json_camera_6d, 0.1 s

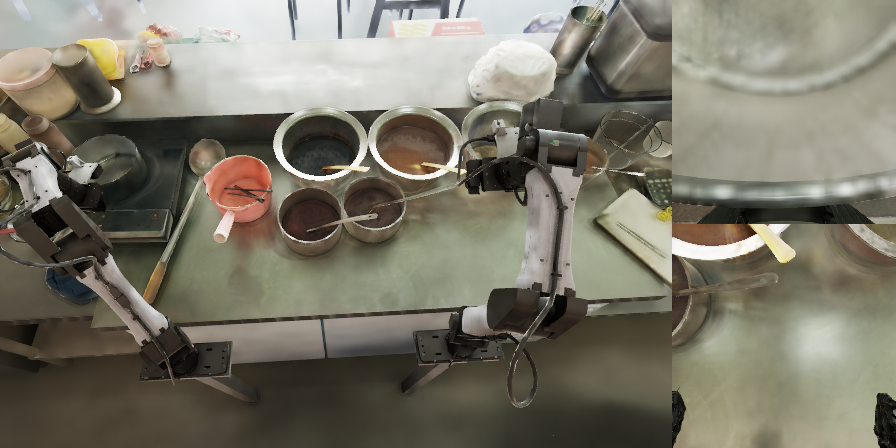R 331 -91 815, -2 7 100, 100 -5 2, 94. L -640 -44 1021, 3 32 95, 100 -1 -3, 23. Camera 959, 0 -50 -87
{"right": {"position": [0.331, -0.091, 0.815], "rotation": [-0.047, -0.996, 0.072, 0.999, -0.046, 0.024], "gripper": 0.094}, "left": {"position": [-0.640, -0.044, 1.021], "rotation": [-0.001, -0.947, 0.320, 0.999, -0.011, -0.032], "gripper": 0.023}}

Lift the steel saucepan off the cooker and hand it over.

{"right": {"position": [0.331, -0.091, 0.815], "rotation": [-0.047, -0.996, 0.072, 0.999, -0.045, 0.024], "gripper": 0.094}, "left": {"position": [-0.628, -0.071, 0.965], "rotation": [0.007, -0.955, 0.296, 0.999, -0.003, -0.032], "gripper": 0.000}}
